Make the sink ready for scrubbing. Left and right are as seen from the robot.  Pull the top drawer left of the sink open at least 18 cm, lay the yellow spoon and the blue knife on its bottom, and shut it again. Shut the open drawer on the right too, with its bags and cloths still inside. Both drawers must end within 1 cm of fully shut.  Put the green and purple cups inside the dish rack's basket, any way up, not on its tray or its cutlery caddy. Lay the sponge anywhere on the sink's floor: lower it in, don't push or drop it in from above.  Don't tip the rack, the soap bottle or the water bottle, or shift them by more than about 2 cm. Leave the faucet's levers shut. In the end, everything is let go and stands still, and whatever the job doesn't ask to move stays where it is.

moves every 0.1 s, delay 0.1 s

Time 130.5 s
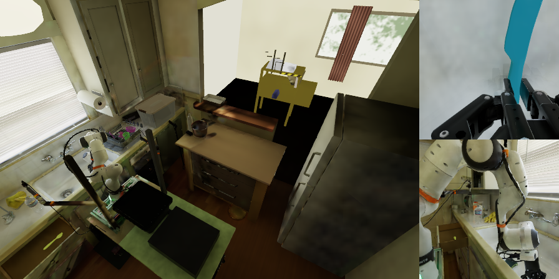C540 R197936631524593528425500566017e240780579

R489441465487484513490
R486441447483479517490
R482448429483476519490
R480455419484474520490
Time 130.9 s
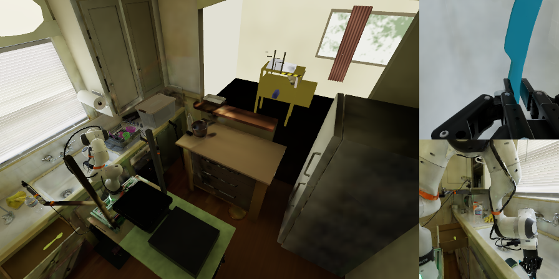C540 R189919619503599514414495551017e250769573

R479463414486474520490
R477468412487474520490
R477471414489474520490
R475473416491475521490
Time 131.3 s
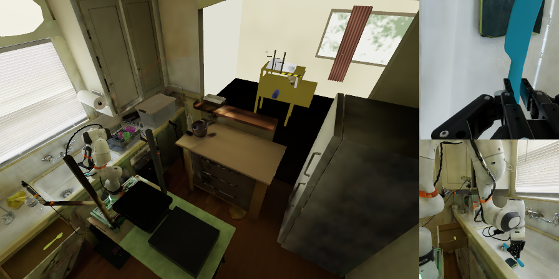C540 R179909592479598497406481527017e261761568

R474474417492475522490
R470474415492475522490
R467472413492475523490
R464470413492474524490
